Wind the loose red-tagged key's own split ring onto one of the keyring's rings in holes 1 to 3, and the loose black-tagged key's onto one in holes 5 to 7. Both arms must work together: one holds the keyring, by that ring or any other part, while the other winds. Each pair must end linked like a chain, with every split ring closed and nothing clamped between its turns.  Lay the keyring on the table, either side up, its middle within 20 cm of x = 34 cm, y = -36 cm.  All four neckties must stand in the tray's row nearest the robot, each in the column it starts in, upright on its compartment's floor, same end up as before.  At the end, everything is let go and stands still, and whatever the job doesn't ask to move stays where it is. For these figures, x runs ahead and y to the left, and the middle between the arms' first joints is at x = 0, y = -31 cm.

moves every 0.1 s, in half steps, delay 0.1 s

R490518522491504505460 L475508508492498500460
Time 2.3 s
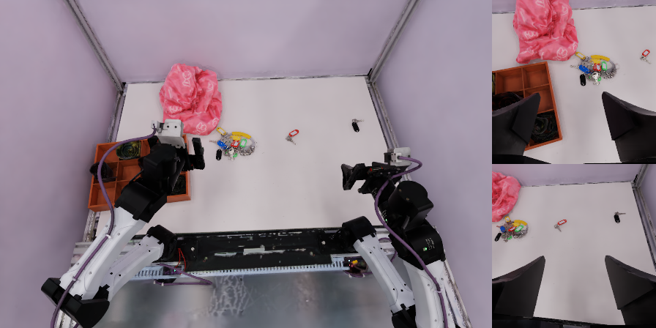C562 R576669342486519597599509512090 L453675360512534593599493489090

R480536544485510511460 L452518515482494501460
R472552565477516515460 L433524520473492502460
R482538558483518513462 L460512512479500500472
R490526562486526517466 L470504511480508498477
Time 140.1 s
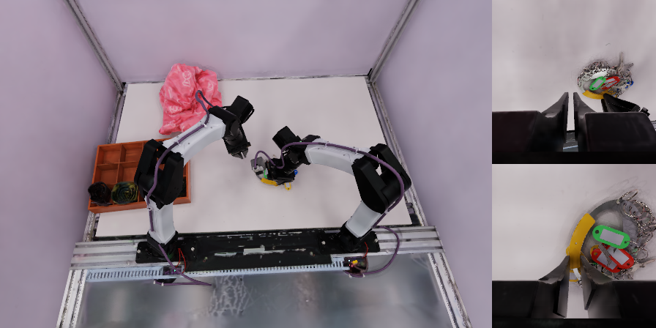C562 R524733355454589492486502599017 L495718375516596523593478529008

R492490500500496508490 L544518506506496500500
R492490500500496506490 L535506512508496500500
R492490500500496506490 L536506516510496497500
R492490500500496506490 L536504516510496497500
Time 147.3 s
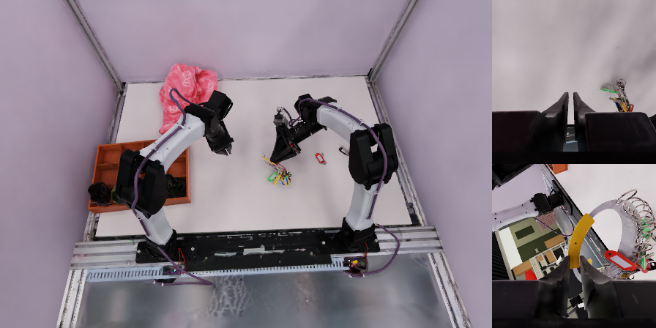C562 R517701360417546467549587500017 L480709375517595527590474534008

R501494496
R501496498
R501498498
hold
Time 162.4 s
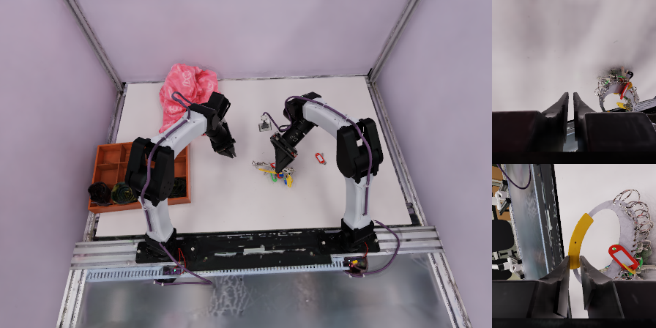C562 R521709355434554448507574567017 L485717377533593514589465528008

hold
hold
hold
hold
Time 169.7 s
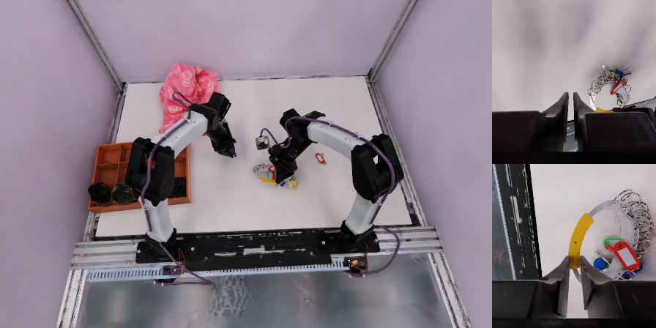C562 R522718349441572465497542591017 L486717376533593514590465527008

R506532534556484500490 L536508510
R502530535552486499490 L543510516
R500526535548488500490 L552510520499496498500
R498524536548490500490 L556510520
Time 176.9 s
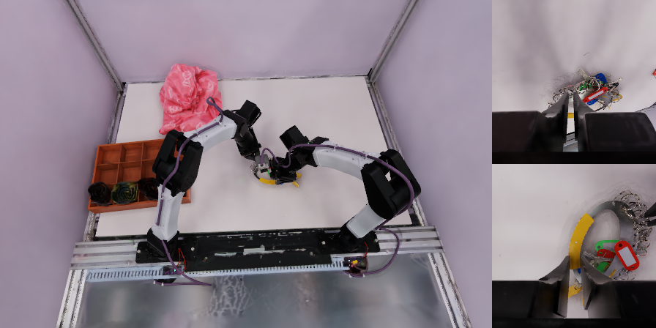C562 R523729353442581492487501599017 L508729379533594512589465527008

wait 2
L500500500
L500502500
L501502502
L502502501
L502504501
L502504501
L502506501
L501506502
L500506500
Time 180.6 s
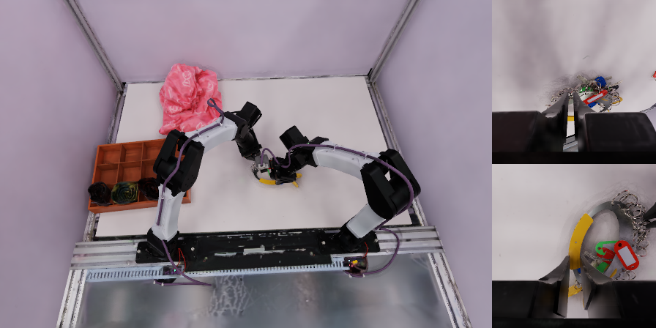C562 R523729353443581491486501599017 L508730379534593513589464527008

L499498496
L499498496
hold
L499496498500500500493
L500496500500500500493
hold
L501496502
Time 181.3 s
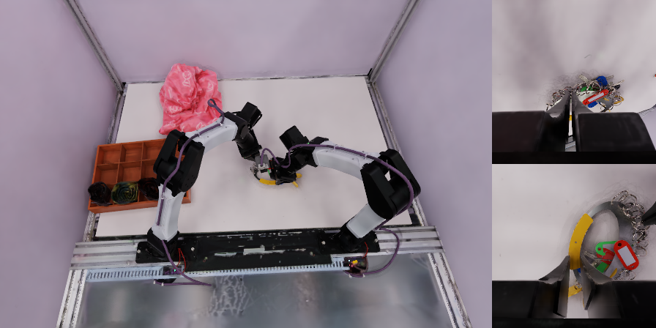C562 R523729353443581491486501599017 L508730378533593513589464527003

L501496502
L501496504
L501496504
L501496502
L501496502
L501496502
L501496502
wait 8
L502496501
L502496501
L504496501
L506494500
L508494500
L509494501
L511494501
L513492500
L515492500
L515492500
L515494500
L514494498
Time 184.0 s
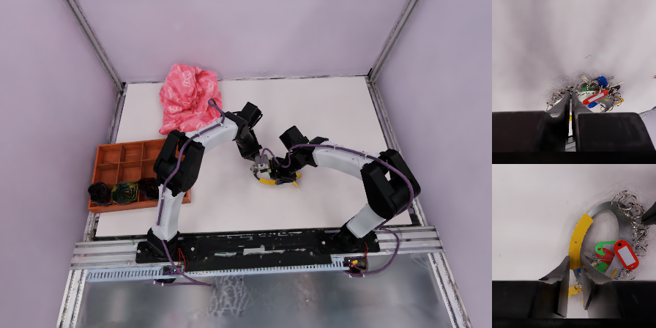C562 R523729353443581491486501599017 L508730379532594513590465528003

L515494500
L514494498
L512494498
L511496496
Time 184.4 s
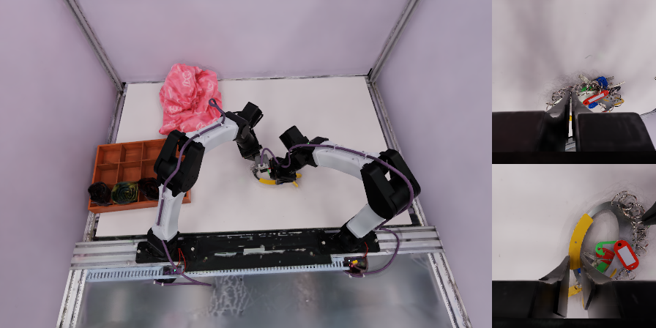C562 R523729354442581492486501599017 L508730379531594514590467528003

L511496496498502494498
L511496496498502494498
L511496496498502494498
L511496496498502494498
L511496496498502494498
L511496496
L511496496
L511496496
L510498497
L510498499
L510498499
L510498499
L508498500
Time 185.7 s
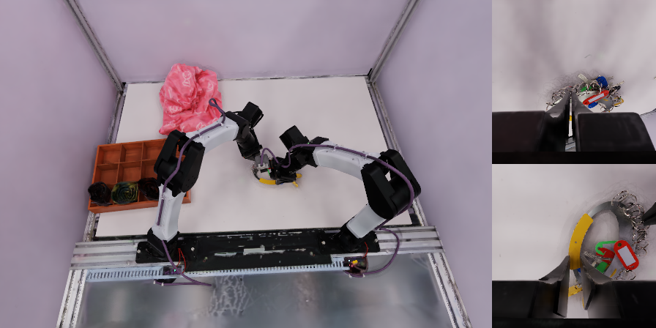C562 R523729353442581492487501599017 L508730379531594514590466528003

L508498500
L508498498
L506498500
L506498498
L506498500
L504498501
L504498501
L504498501
L504496501
L504498501
L504498501
L504498501
L504498501
L504496501502500499508
L504496501
L504496501
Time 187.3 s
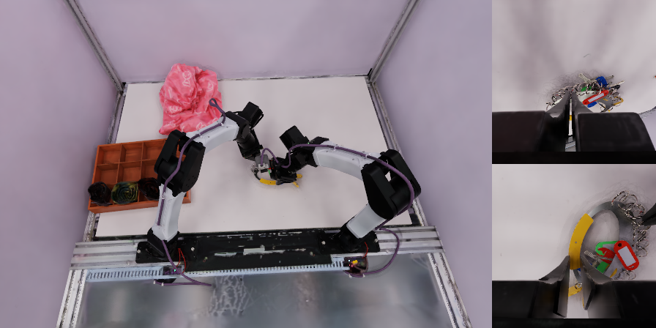C562 R523729353443582491487501599017 L509730378533594512589465528003

L501498502
L474510512504496513500
R507504488494500495490 L449518530508488520500
R511506482492500494490 L444520536509486522500
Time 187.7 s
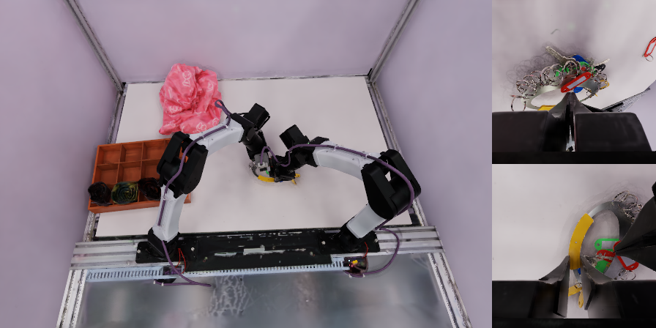C562 R521728356441580495487497599017 L518726373543590507587457524001

R511506482492500494490 L447520533509488522500
R511506482492500494490 L451520530509488522500
R512506484492500494490 L452520527509490522500
R510504484493500496490 L454520527509490522500
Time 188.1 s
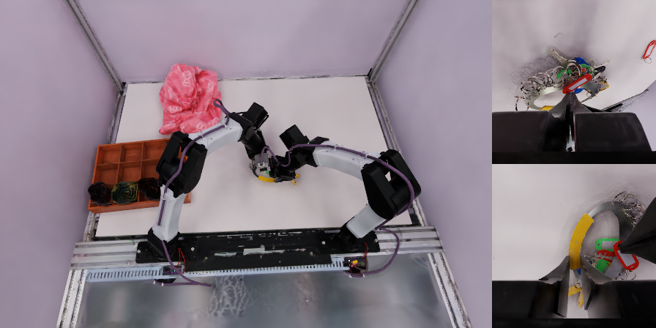C562 R522729355441581494487498599017 L517726374543590507587457525001

R507504489494500495490 L454520527509490522500
R504502493 L456520526509490522500
L461518522508492520500
L469514516507494517500
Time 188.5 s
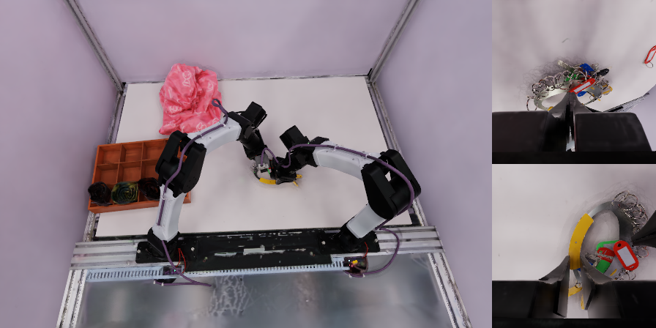C562 R523729353443582492486501599017 L513727376539592509588460527001

L480510510506496513500
L490508507505498509500
L493504504504500505500
hold
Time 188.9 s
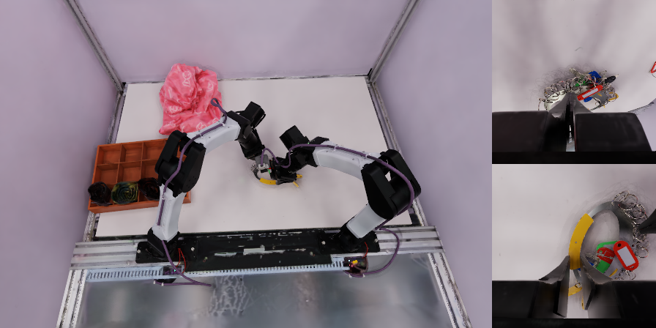C562 R523729353443582492486501599017 L511729377534593512589464528001

hold
hold
hold
hold
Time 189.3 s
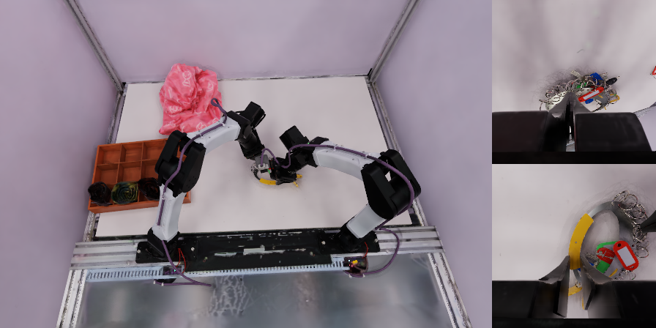C562 R523729353443582491486501599017 L511729378533594512589465528001

hold
hold
L502496499500500500514
L502494499500500500510
L500488500500500500507
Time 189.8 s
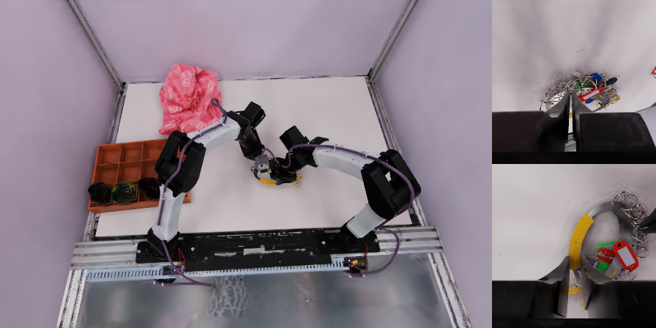C562 R523729353443582491486501599017 L511729378533594512590465527012

L498482501
L498478501502504501500
L499474498503508503500
L503474497508520512500
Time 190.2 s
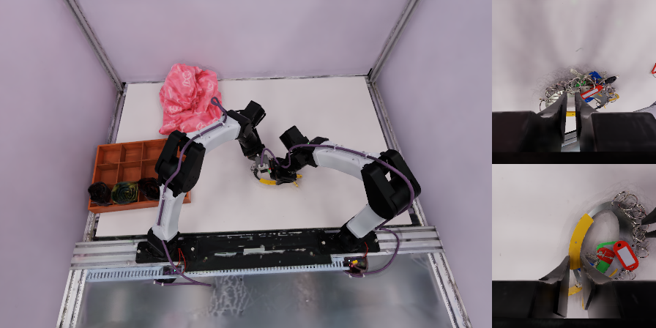C562 R523729353443582491486501599017 L511727378533594512590465526012

L507476496510530518500
L510484493512540526500
L511502482510546533500
L506522471507548538500
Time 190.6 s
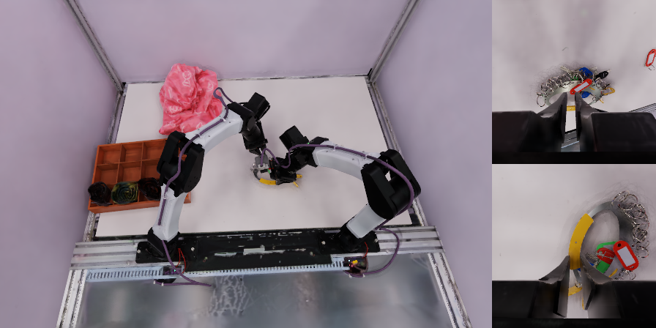C562 R523729353443582491486501599017 L513720380530594516594468510012

L498528471508548539500
L495528476510546539500
L497524482512546538500
L497524484509538531500
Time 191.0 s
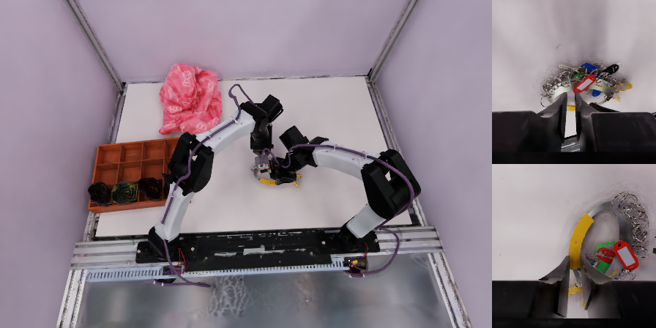C562 R523729353443582491486501599017 L515722378519597516598483487012

L496524487506528525500
L492526488501518518500
L491524492502510512500
L496520493500506508500
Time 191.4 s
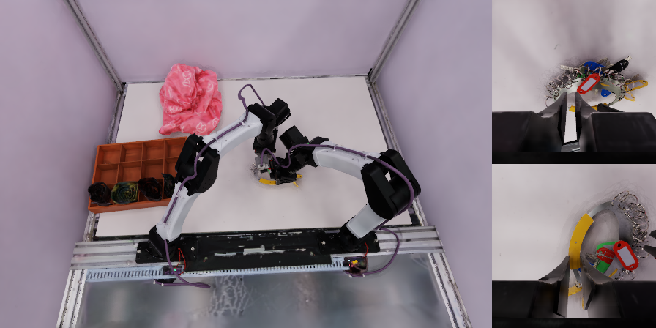C562 R523729353443582491486501599017 L515724377513598517597491476012

L498518492500504508500
L500518492500502506500
L499518490500502506500
L499518490498502507500
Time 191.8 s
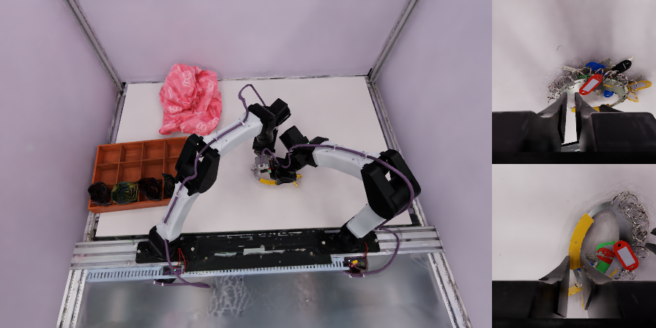C562 R523729353443582491486501599017 L515724377512598518596492475012

L499518490
L500516492
L498512494
L497506497
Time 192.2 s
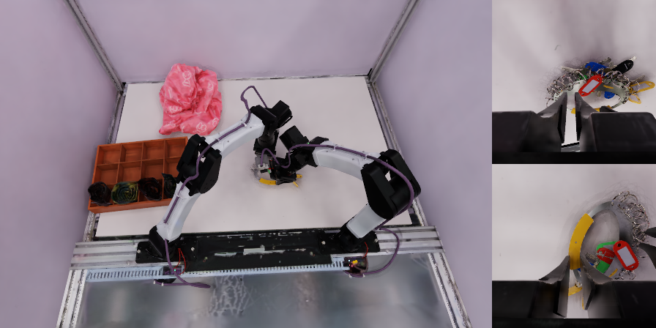C562 R523729353443582491486501599017 L515726376511598517596494474012

L497500497
L498498499
L498498499
hold
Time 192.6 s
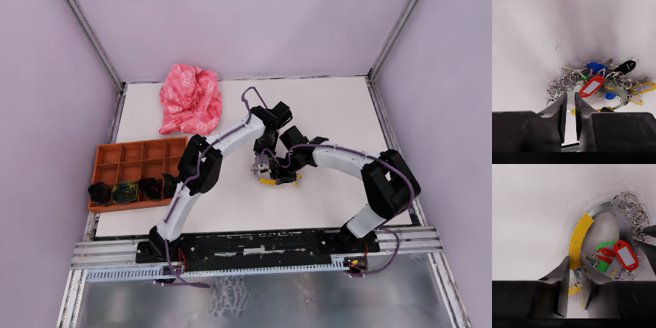C562 R523729353443582491486501599017 L515726376510598517596495474012

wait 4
L502500501
L502504501
L504506501
L504508501
L504512501
L506514500
L506514500
L507514502
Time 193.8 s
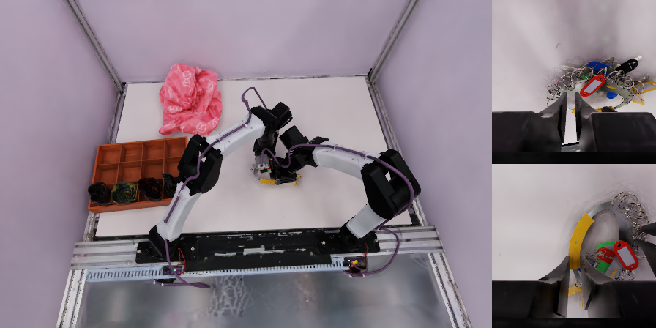C562 R523729353443582491486501599017 L514727376509598516596495474012

L507516502
L507516504
L507518504
L510516505
L508516506
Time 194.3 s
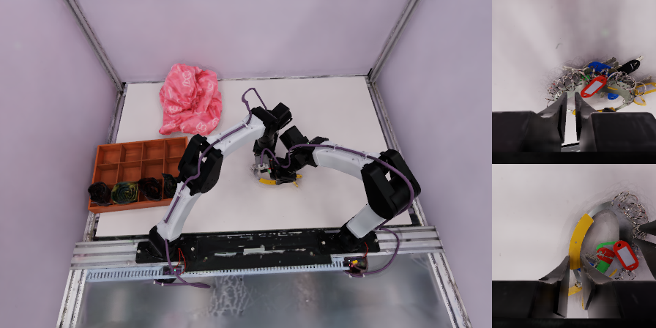C562 R523729353443582491486501599017 L514728376509598516596496474012

L507514504
L506512505
L504512505
L502510508
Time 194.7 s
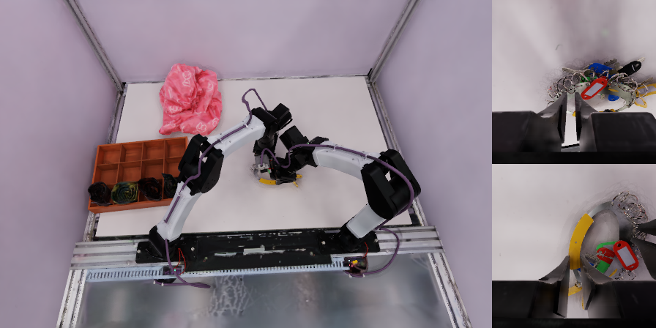C562 R523729353443582491486501599017 L514728376509598516596496474012

L500508508
L501506510
L499506511
L501504510
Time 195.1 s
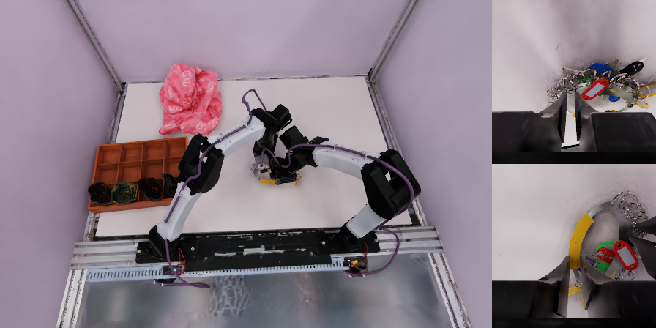C562 R523729353443582491486501599017 L514729375508598515596496474012

L501504510
L501504510
L499504511
L499504509
L500502508
L502502506
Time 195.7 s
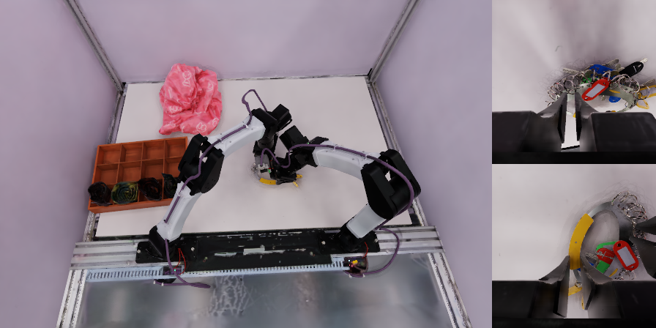C562 R523729353444582492487501599017 L514730376509598516596495473012

L501498504
R498496499 L501498502
R498496499 L501496502
R498498499 L501496502
R498498499 L501496502
R498498499 L501496502
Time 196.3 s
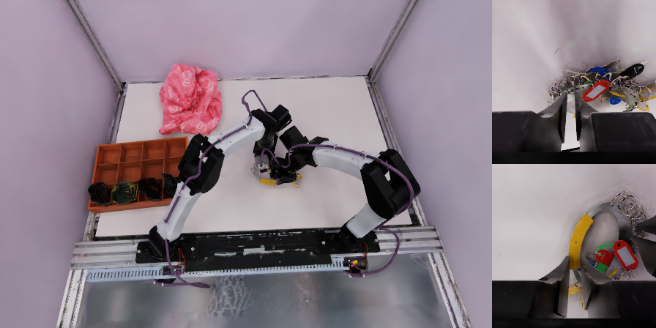C562 R523730353444582492487501599017 L514730376510598517596495473012

R498498499
R498498499 L499496498
R498498499 L499496498
L501496498
L501496498
L499496498
L499498498
hold
L501500498
hold
L500502500
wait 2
L500504500
L499504502
L499504502
L497504503
L497504503
L497504503
L497504503
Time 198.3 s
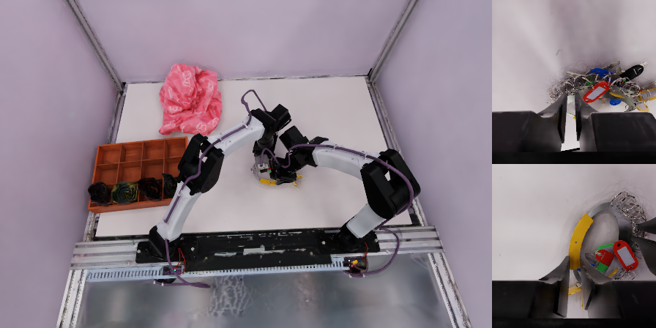C562 R523729353443582491487501599017 L514730377510598517596495473012

L497504503
L496504501
hold
hold
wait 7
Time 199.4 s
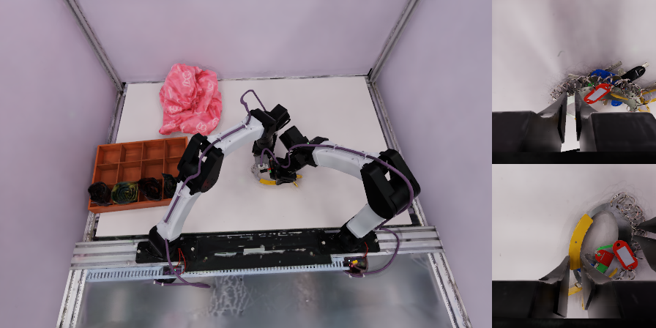C562 R523729353443582491487501599017 L514731377510598517596495473012

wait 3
R501502502
R501504502
R501506502
R501510502
R501512502
R501514502
R501516502
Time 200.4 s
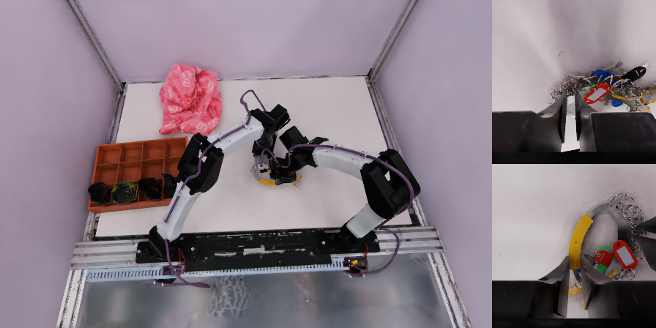C562 R523730353443581492486501599017 L514731377510598517596495473012

R502518499
R502520499
R504522499
R505522496 L502496501
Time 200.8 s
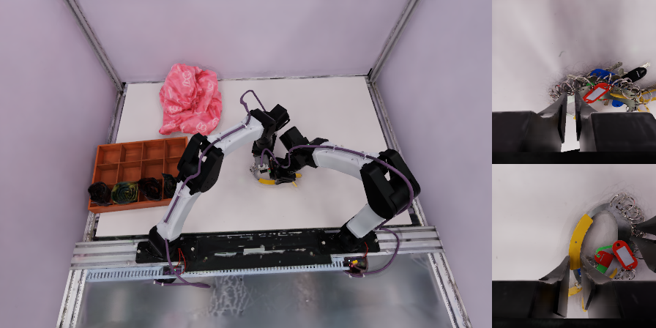C562 R522730354441581493486499599017 L513731377510598516596495473012

R507520496496502495490 L502496501
R509520495494502495490 L502496501
R508520493494502495490
R508520493494502494490 L501496502
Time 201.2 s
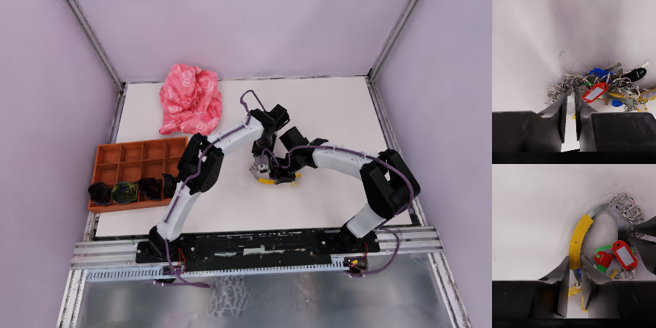C562 R522730354441580493486498599017 L513731377510598516596495473012

R510520493494502494490
R510520493494502494490
R510518493494502494490
R510518493494502494490 L502496501
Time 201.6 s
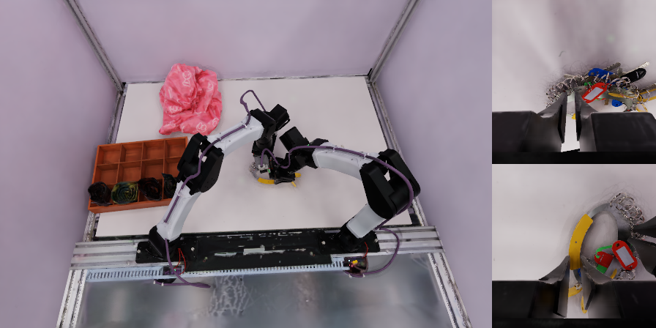C562 R521730354440580493486498599017 L513731377510598516596495473012

R512516492494502494490 L502496501
R512516492494502494490 L503496503
R514516491493502492490 L501498504
R514516491493502492490
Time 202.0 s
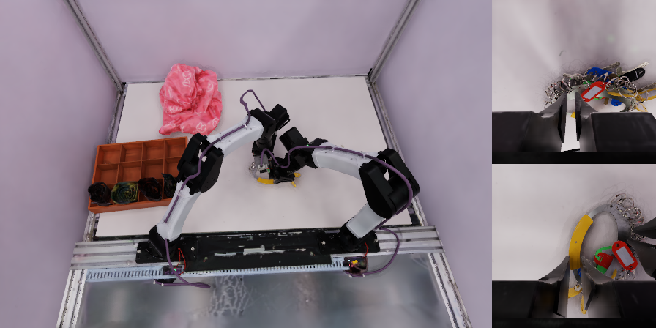C562 R521730355440580493486498599017 L513730377510598516596495473012

R514516491493502492490
R514516491495502491516
R514516491495502491516
R514516491493502492515
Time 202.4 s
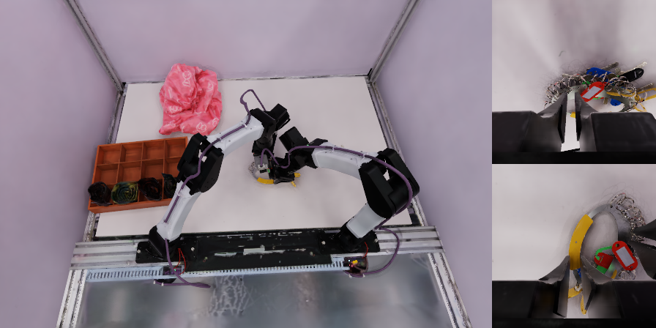C562 R521732354441580492486499599030 L513730377510598516596495473012

R511502496
R504488501
R502488501
R502488501
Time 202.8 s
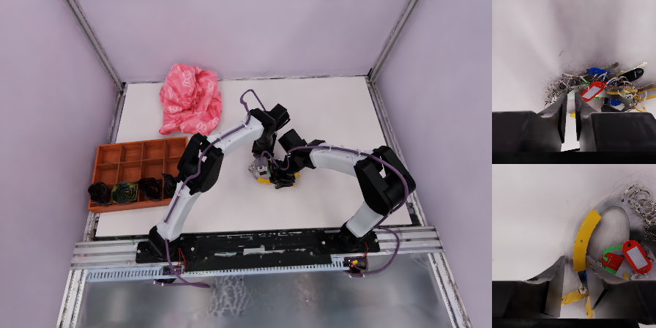C562 R522734353443581490486502599032 L513730377510598516596495473012

R503488503
R501488504
R497488503
R492488507
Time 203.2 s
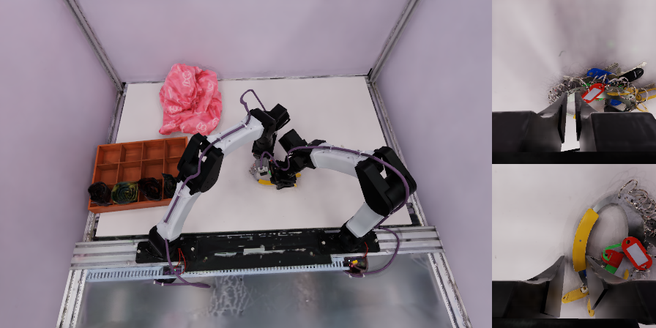C562 R524734352444582490486503599032 L513730377510598516596495473012

R492490507504500505500
R492492509504500505500
R492494507
R492496507
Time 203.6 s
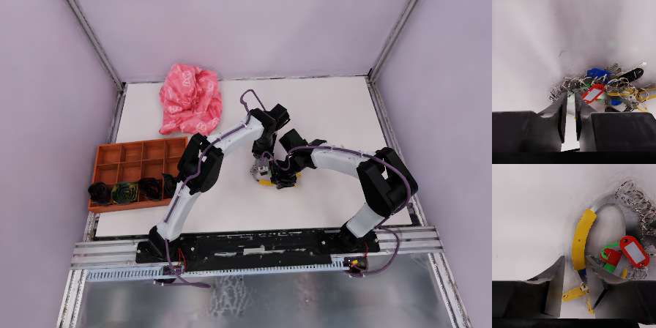C562 R524733352444582490486502599032 L513730377510598516596495473012

R491498505
R492498507
R494498506
R495498504
R496498501
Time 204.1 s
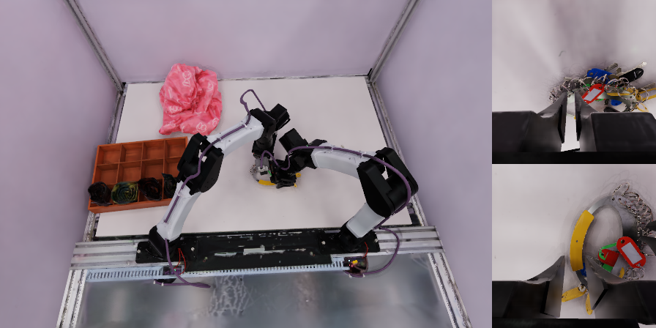C562 R523733353443582491486501599032 L513730377510598516596495473012

hold
hold
hold
hold
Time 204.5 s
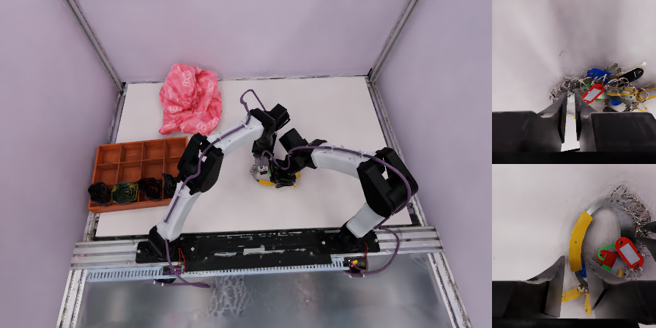C562 R523732353443581491486501599032 L513730377510598516596495473012

hold
L499500498
hold
L499500496
L499500496
L496500495
L496498495
L496498493
L496496495
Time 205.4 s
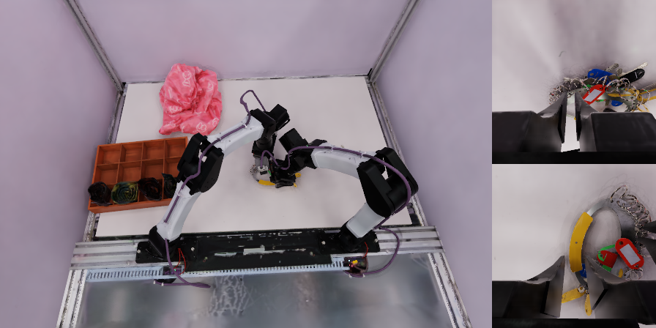C562 R523732353442581491486501599032 L513731377510598516596495473012

L496496493
L496492495
L496492493
L496492493
